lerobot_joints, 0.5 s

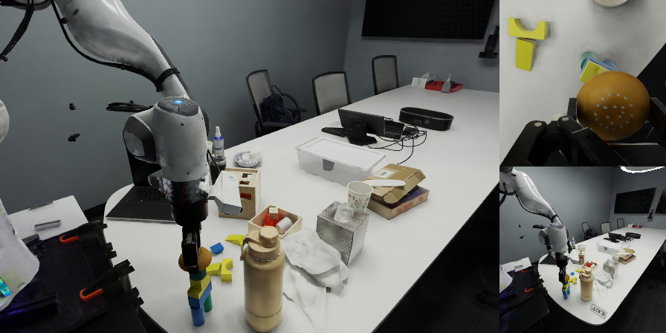R joints 48 36 -64 -150 72 146 133, 334 -187 183, -1 1 -100, -56 -83 0, 72. Camera 118 -644 648, 57 69 -44, 77 -64 -1
{"j1.pos": 48.5, "j2.pos": 36.5, "j3.pos": -64.2, "j4.pos": -150.4, "j5.pos": 72.1, "j6.pos": 146.5, "j7.pos": 133.2, "grip.pos": 82}

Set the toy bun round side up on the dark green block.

{"j1.pos": 54.3, "j2.pos": 34.1, "j3.pos": -70.9, "j4.pos": -152.2, "j5.pos": 67.6, "j6.pos": 146.2, "j7.pos": 136.2, "grip.pos": 100}
